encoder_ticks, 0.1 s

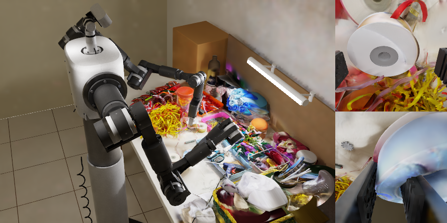R joints -73 88 92 -102 37 131 78, 397 -200 141, -26 44 -86, -86 -51 0, 19. L joints -130 -98 148 -65 -32 100 -15, 545 144 72, -11 6 -99, -65 -76 2, 80. Camera -253 -1453 1342, 31 77 -56, 93 -37 0
1213,3045,3093,885,2471,3535,2941,19,574,933,3734,1308,1684,3186,1872,80

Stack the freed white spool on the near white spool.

1213,3045,3093,885,2471,3535,2941,6,589,916,3716,1341,1715,3171,1892,80
